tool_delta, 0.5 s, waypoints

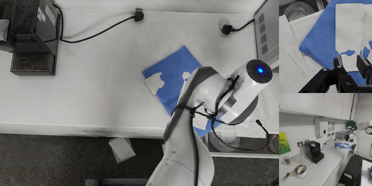R 299 883 196, -1 100 -1, -94 0 33, 30. Camera 1011, 0 97 25, 100 0 0

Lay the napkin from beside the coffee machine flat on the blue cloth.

done
